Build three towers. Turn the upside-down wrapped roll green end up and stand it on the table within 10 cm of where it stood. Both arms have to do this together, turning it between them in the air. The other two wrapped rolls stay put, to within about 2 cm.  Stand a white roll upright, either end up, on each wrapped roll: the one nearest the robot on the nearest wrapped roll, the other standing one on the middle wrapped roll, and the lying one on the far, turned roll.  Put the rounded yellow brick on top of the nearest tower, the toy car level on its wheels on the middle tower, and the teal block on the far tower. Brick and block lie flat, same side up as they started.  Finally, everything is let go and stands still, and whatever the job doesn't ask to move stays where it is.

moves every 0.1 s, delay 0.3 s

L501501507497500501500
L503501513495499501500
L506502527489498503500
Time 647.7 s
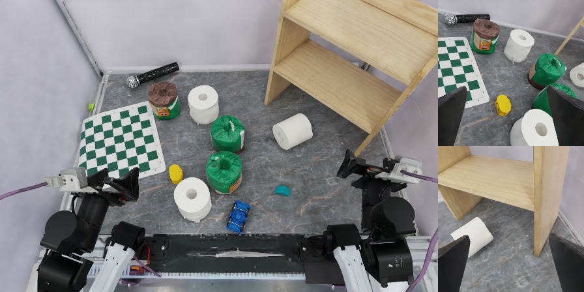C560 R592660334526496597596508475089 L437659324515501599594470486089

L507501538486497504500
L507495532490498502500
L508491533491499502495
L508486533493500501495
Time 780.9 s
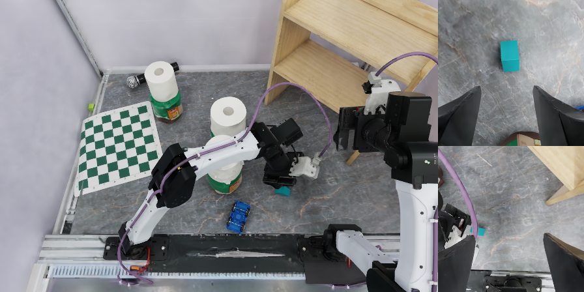C560 R580654345498566575600498505077 L549714338549584477461498408057

L500497500
L500497500
L500497500
L500498500
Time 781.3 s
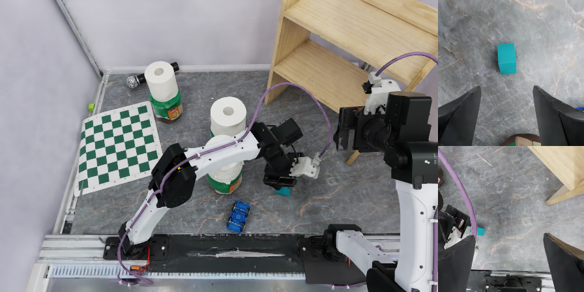C560 R580654345498566575600498505077 L549714337550583475460497409057

L500498500
L499498500
L499498500
L499498500
L499498500
L499498500
L500498500
L500498500
L500498500
L499498501
L502502499501499500500
L505506498501497500500
L511515496501494500500
L514524494500491500500
L514530494500491501500
L513532494500492501500
L511531497500493501500
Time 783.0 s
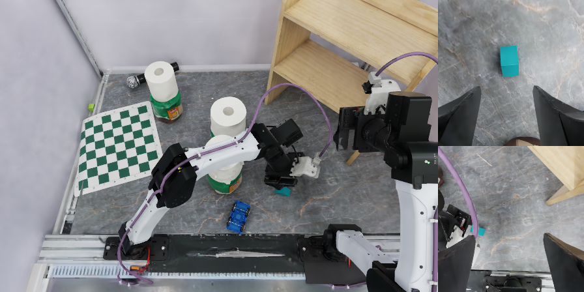C560 R580654345498566575600498505077 L550716337552583478463498407057

L507532500500495501500
L504532500500496502500
L502531499500498503500
L501531499499498504500
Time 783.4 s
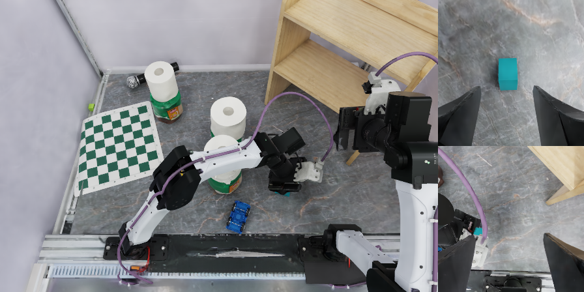C560 R580654345498566575600498505077 L553720336554582481468499405057

L501531498499499504500
L499531497499499504500
L498534497498499505500
L497535496498499506500
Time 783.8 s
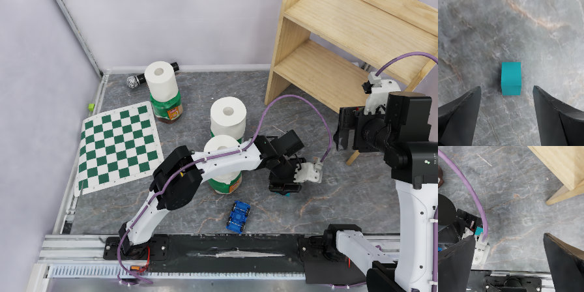C560 R580654345498566575600498505077 L554722336556581482469501405057

L498532497498499505500
L498530497498499505500
L497528496498499505500
L497527496498499505500
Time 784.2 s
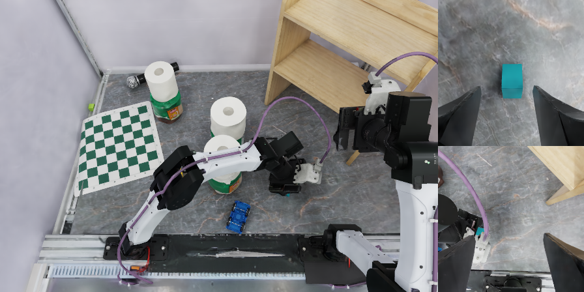C560 R580654345498566575600498505077 L554724336556581482469501405057

L497527496498499506500
L497527496498499506500
L497524497498499505500
L498515497499499503460
